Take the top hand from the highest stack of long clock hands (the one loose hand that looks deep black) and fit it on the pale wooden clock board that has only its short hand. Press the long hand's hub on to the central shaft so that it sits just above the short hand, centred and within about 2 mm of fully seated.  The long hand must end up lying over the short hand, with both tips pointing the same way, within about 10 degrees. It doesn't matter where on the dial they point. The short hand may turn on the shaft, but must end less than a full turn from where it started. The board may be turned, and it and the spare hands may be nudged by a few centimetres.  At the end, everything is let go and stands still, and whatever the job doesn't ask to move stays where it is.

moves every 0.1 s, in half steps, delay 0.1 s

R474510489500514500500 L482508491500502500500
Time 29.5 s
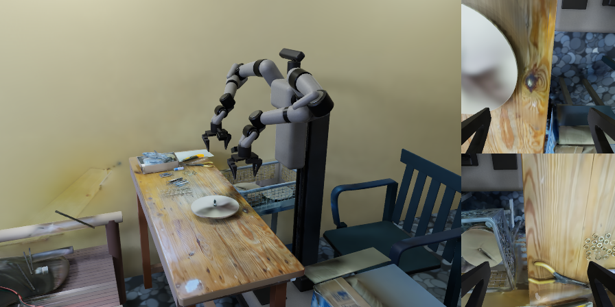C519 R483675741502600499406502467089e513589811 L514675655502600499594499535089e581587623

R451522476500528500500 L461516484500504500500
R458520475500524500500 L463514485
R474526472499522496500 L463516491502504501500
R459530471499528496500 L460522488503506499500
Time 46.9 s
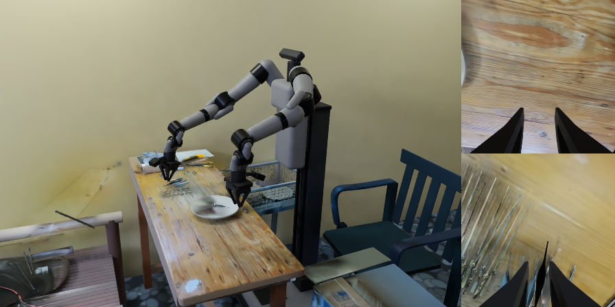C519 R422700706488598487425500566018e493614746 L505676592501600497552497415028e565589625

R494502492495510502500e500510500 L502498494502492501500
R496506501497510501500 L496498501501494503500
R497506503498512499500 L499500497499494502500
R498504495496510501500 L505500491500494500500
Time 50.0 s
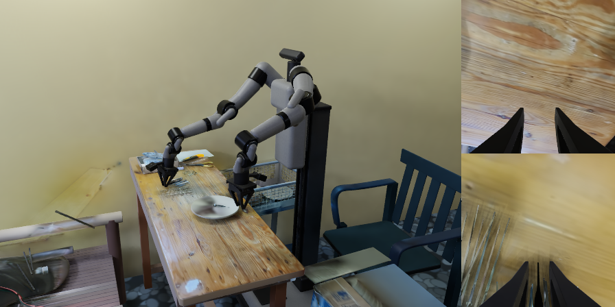C519 R419707706483597485436500577018e496622739 L507676589500600498559498420028e565588625

R500500500
hold
hold
hold
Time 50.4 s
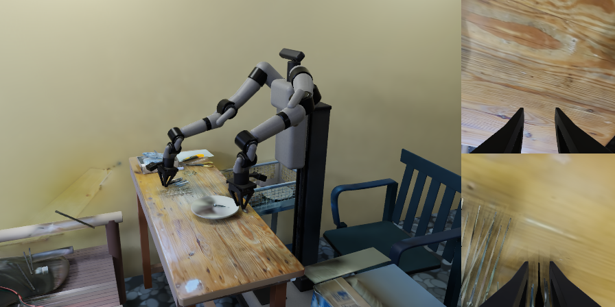C519 R419707706483597485436501577019e496621739 L507676589500600498559498420028e565588625

Re504506495
Re504506495
hold
hold
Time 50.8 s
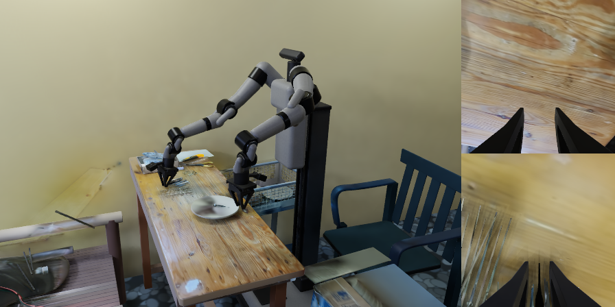C519 R419707706483597485435501576019e496621739 L507676589500600498559498420028e565588625

hold
hold
R502504501
R502504501
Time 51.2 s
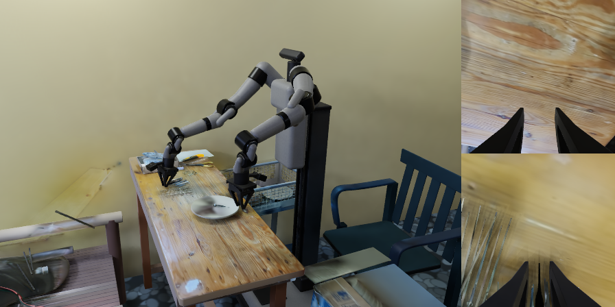C519 R419707706483597485435501576019e496621739 L507676589500600498559498420028e565588625

R502506501e506510489
R502506501e506510489
R501506503e506506489
R499504502
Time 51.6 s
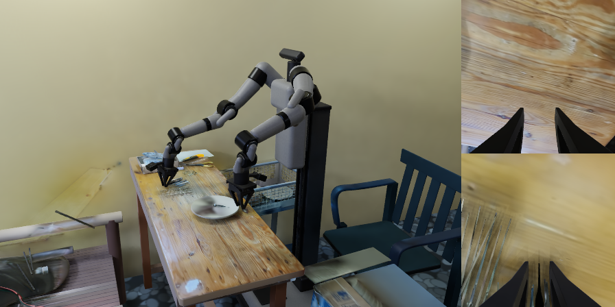C519 R419707706483597485436501577019e496622739 L507676589500600498559498420028e565588625

hold
hold
R499504502
hold
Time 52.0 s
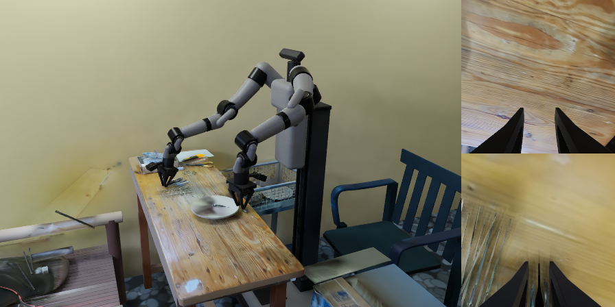C519 R419707706483597485436501577019e496622739 L507676589500600498559498420028e565588625

hold
R499504502
R499504502
R499504502
R499504502
R499504502
R499502502502500501495
R499502502502500501495
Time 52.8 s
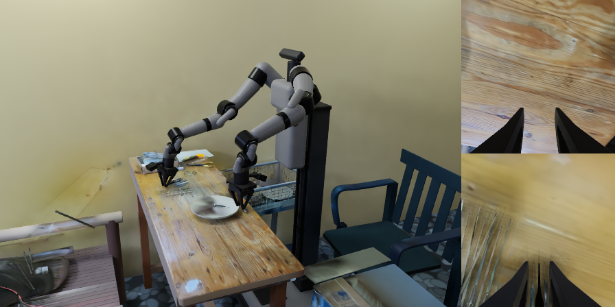C519 R419707706483597485436501577018e496622739 L507676589500600498559498420028e565588625

R502502501500500500491
R503502499501500498493
R503502497501500498495
R506502496499500497495
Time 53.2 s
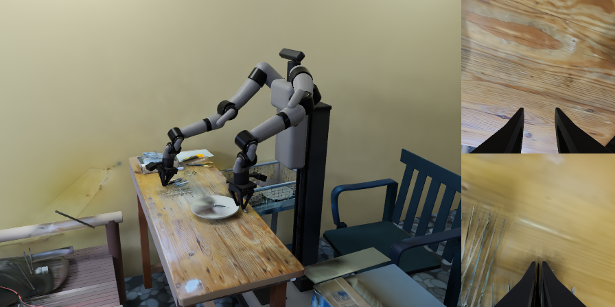C519 R418707707482597486436499577005e496622739 L507676589500600498559498420028e565588625

R506502494
R503502497
R504502495
R505502498
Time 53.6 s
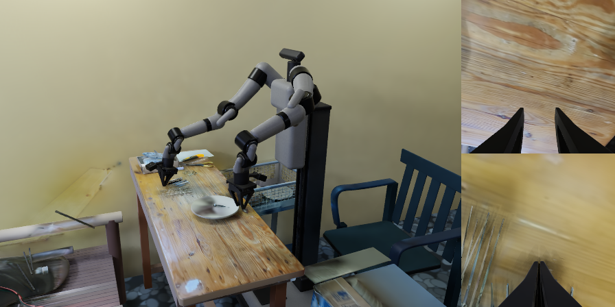C519 R418707707482597486436499577002e496622738 L507676589500600498559498420028e565588625

R503502497500500500505
hold
hold
R503502499
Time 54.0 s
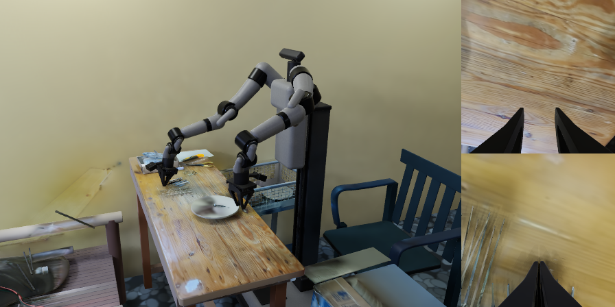C519 R418707707482597486436499577002e497622738 L507676589500600498559498420028e565588625

R503502499
R503502499
R503502499
R503502499
R503502499
R503502499
R503502497
R503498499
R503494499
R503486499
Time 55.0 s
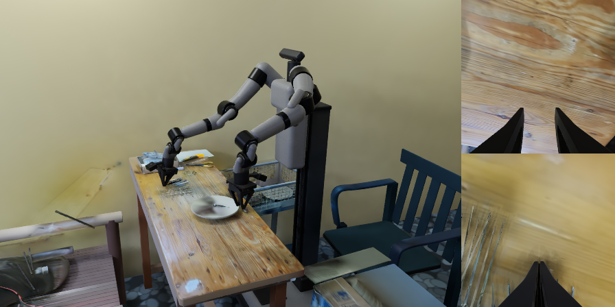C519 R419707706482597486436499577002e496622739 L507676589500600498559498420028e565588625

R499480504
R489472513
R480464521504502506500e489488524
R474468519504500508500e495502521
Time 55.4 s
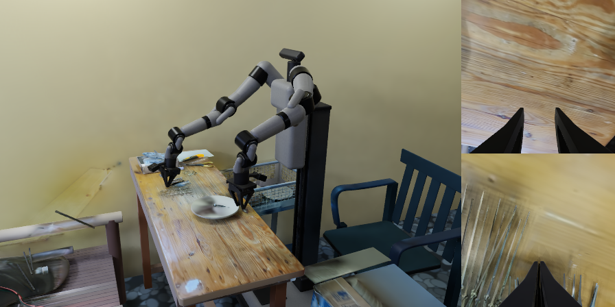C519 R423707704486598483435504576002e495618740 L507676589500600498559498420028e565588625

R477478517504500506500
R481488517505502504500
R483488511502502505500
R487486500
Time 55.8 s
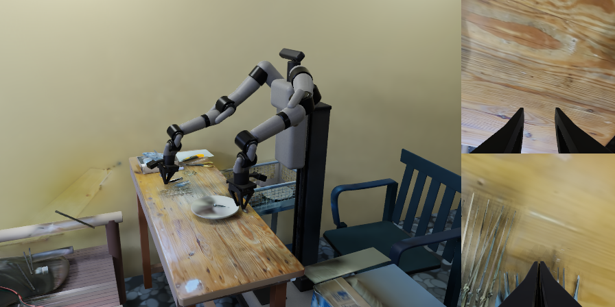C519 R421704705485598484436503577002e494618742 L507676589500600498559498420028e565588625

R485488507504500506500
R483488513
R492492504
R498494495
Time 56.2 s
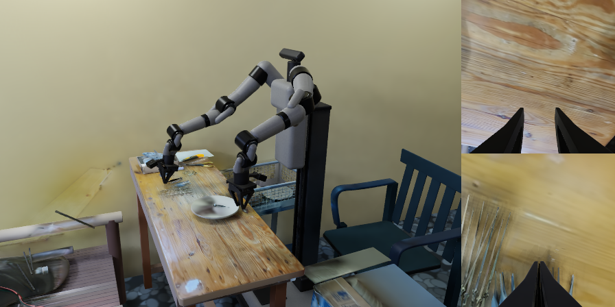C519 R420704706484598485436501577002e494618742 L507676589500600498559498420028e565588625

hold
R497498501
R497498503
hold
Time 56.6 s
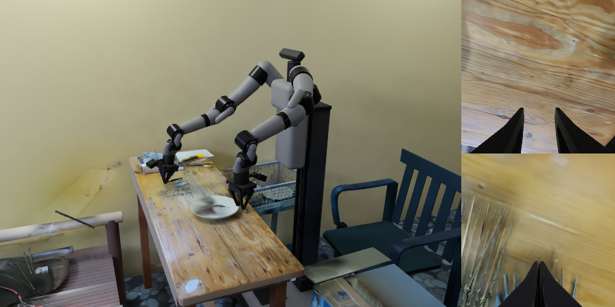C519 R420703706484598485436501577002e494618743 L507676589500600498559498420028e565588625

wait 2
R516490491499488502500
R527492488500484500500
R546494495501478498500
R532500507503484499500
R552514502504478495500
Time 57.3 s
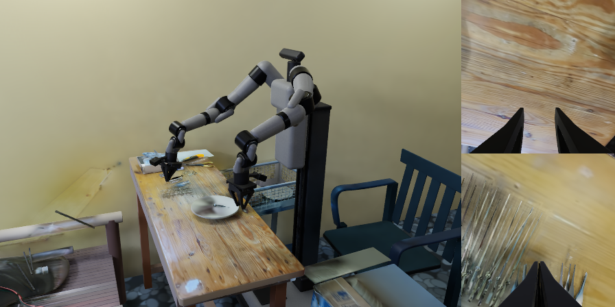C519 R424699701483597482427500568002e494620752 L507676589500600498559498420028e565588625

R565508491503470497500
R553506487499478496500
R553508489499478496500
R565510489501470496500
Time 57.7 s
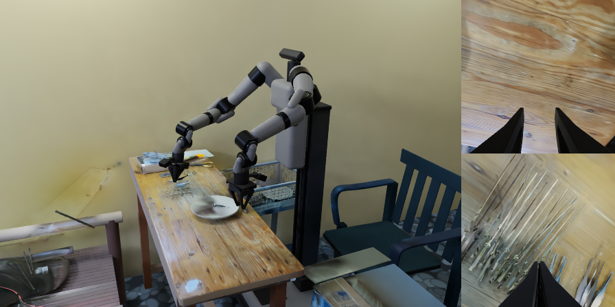C519 R433699698486597481416498554002e494623759 L507676589500600498559498420028e565588625

R557510488499476496500
R552508484499478497500
R560506485501470498500
R554508485501474498500
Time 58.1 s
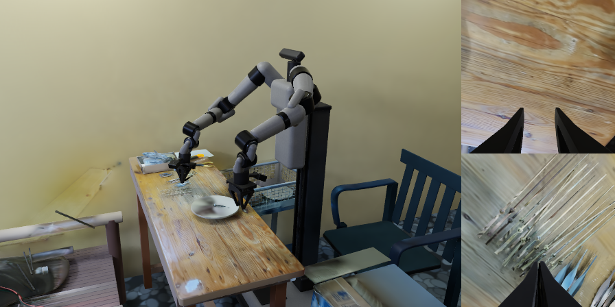C519 R444700695491597480408499538002e495623764 L507676589500600498559498420028e565588625

R546502482500476500500
R552502480500470500500
R548508483501476498500
R543508486498478499500
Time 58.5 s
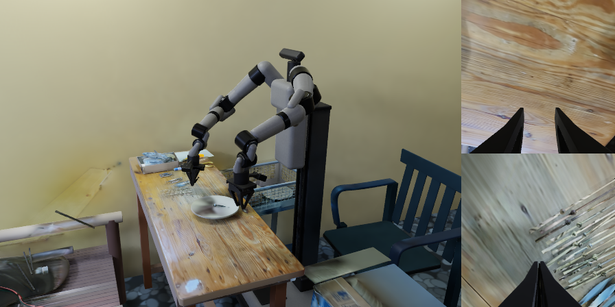C519 R456701691496598479402501520002e495621766 L507676589500600498559498420028e565588625

R539506486499476502500
R550510486501476498500
R529506489500484500500
R520504490500484500500
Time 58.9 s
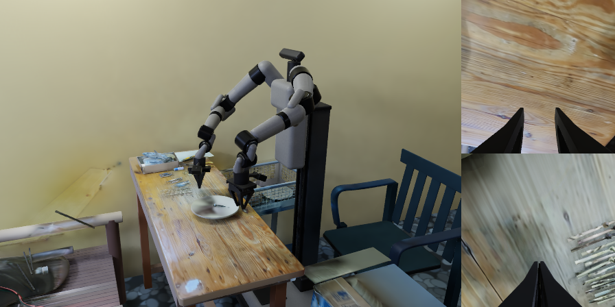C519 R463702688499598478400501506002e495620767 L507676589500600498559498420028e565588625

R524508492500480500500
R526510492500480500500
R519508494500484500500
R515506495500488500500
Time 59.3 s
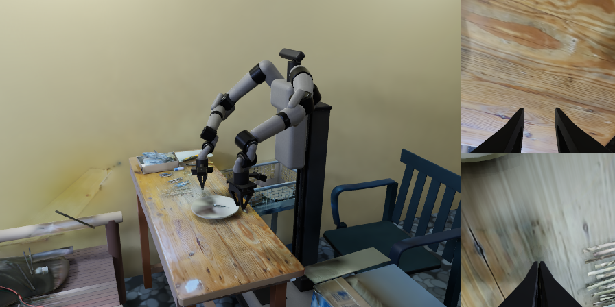C519 R467703687501598478400500495002e495619766 L507676589500600498559498420028e565588625

R510508497500492500500
R507512498
R507512498
R508516501
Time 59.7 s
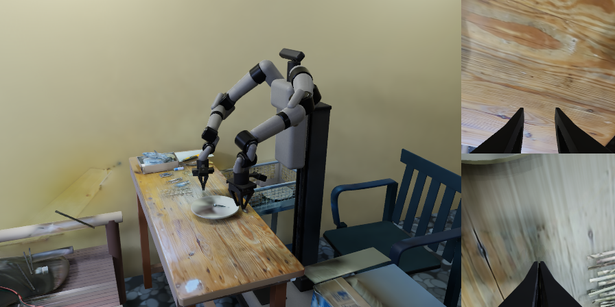C519 R467704686501597478400499491002e495618766 L507676589500600498559498420028e565588625

R508518501
R511514500
R513512500
R511510500
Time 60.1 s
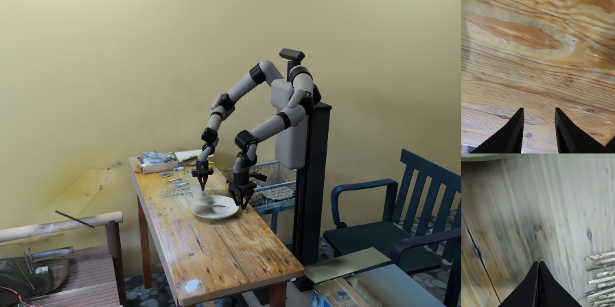C519 R467705686501597478400499491002e495619766 L507676589500600498559498420028e565588625

R511508500
R511508500
R511508500
R507506498
R504504499
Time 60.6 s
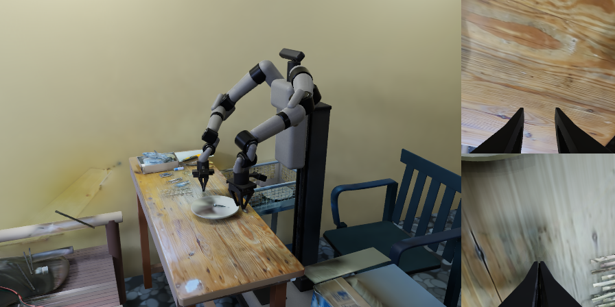C519 R468706686502598478401499490002e495619766 L507676589500600498559498420028e565588625

R502502501
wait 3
R500498500500500500533
R500496500500500500533
R496476530508494501522
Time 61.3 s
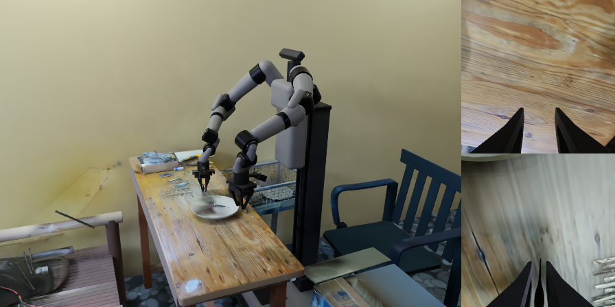C519 R468706686502598478401500490021e495618766 L507676589500600498559498420028e565588625

R491458561516490502500
R479462573519492507500
R474478567514494507500
R488492557513494505500
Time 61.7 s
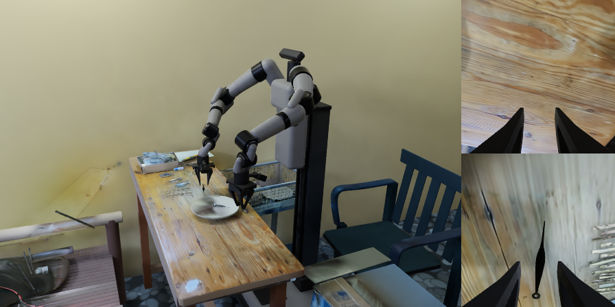C519 R468701695502599487401500483033e494611769 L507676589500600498559498420028e565588625

R490494545509496503500
R487490531508496503500
R486494527508496503500
R490498522505496504500
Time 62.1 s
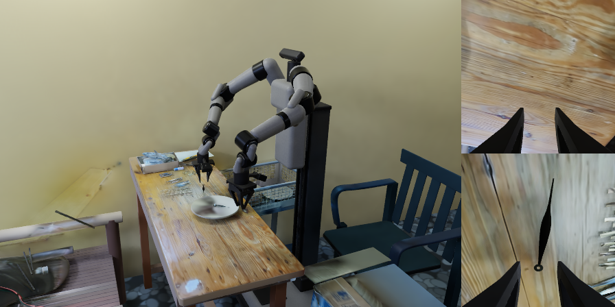C519 R467701703502600494402501479033e494608772 L507676589500600498559498420028e565588625

R491496518505496504500
R490496518
R492494512504498501500
R491496514
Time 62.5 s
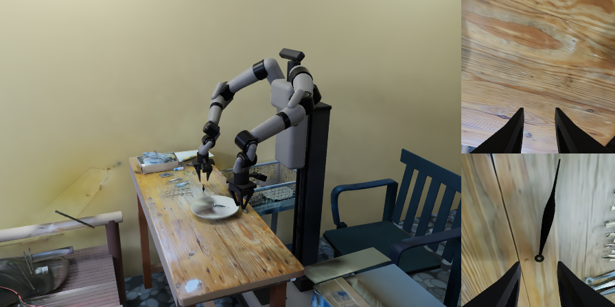C519 R467702706501600497403501477033e494606773 L507676589500600498559498420028e565588625

R493496514503498503500
R492496516
R492496512
R492494504
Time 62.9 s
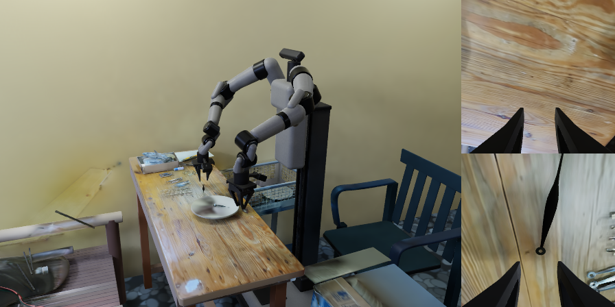C519 R467702709501600499403501476033e494605773 L507676589500600498559498420028e565588625

R494494500
R494494500
R494494500
R496496501
hold
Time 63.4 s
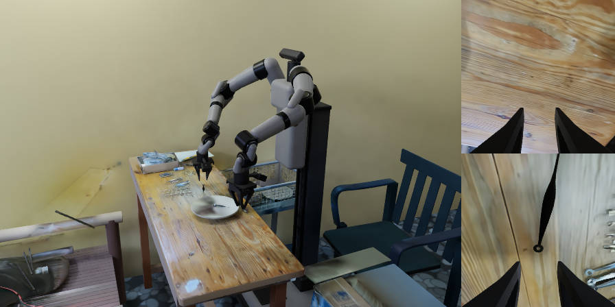C519 R466701709500600499403500476033e494605774 L507676589500600498559498420028e565588625

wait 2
R501510498
R501518496
R502522494
R504518495
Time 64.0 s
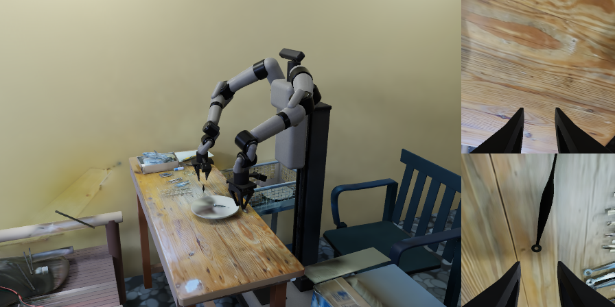C519 R466702709500600499403500475033e494605774 L507676589500600498559498420028e565588625

R504514495
R502512494
R503516497
R503512497
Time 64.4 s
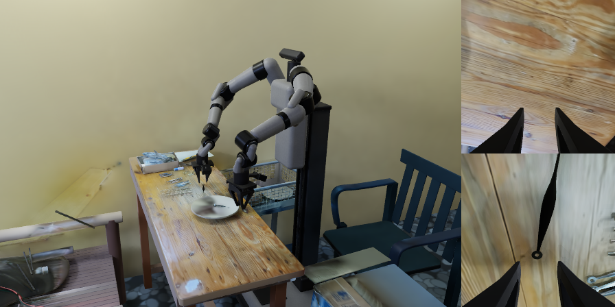C519 R466705709500600499403500475033e494607773 L507676589500600498559498420028e565588625

R501510496
R501512496
R502512494
R504510495
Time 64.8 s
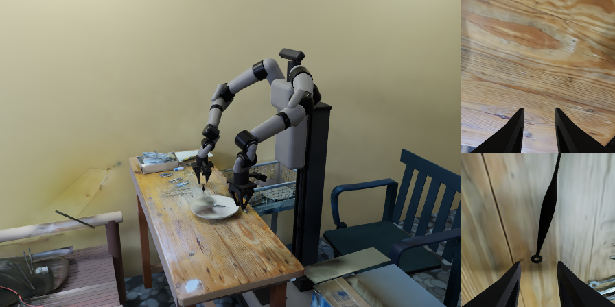C519 R466706709500600499403500475033e494608773 L507676589500600498559498420028e565588625

R501506496
R501506496
R501504496
R501504496
R501502498
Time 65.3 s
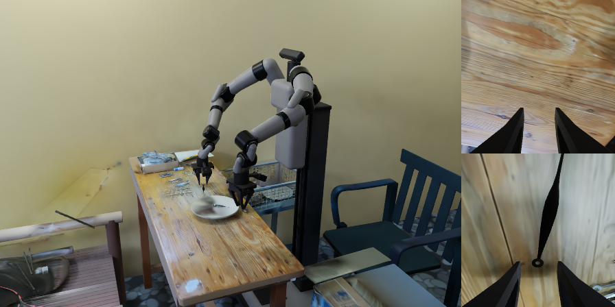C519 R466707709500600499403500475033e494609772 L507676589500600498559498420028e565588625

R501502498
hold
hold
hold
hold
R499502502
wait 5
R500502500
R500504500
hold
hold
hold
hold
R501502498503500499495
R501502498502500501495
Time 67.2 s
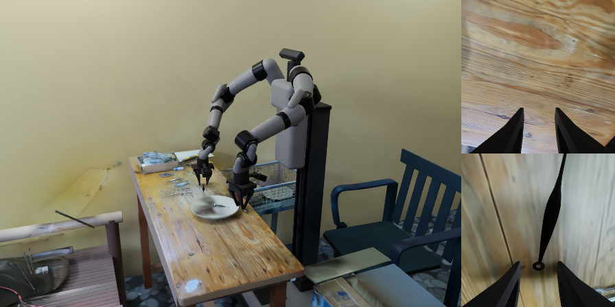C519 R466708709500600500403500476032e494609772 L507676589500600498559498420028e565588625

R501502498500500500490
R504502499501500498490
R504502499501500498490
R504502499500500500490
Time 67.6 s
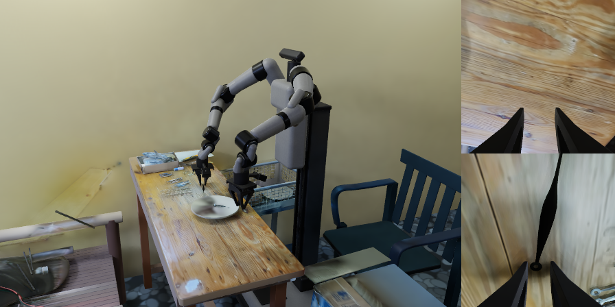C519 R466708709500600500403500476019e494609771 L507676589500600498559498420028e565588625

R502500501500500500491
R504500501501500498493
R502500501501500498495
R502500501500500500495
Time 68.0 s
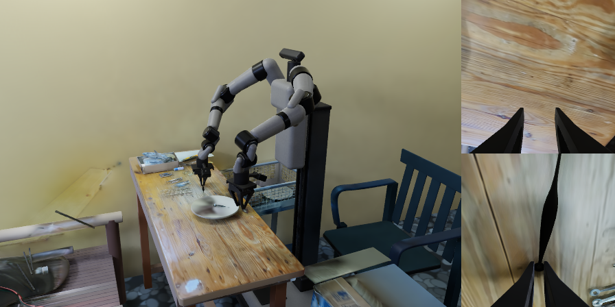C519 R466708708499600500403499475008e494609771 L507676589500600498559498420028e565588625

R502500501500500500495
R502500501500500500495
R499500502500500500505
hold
hold
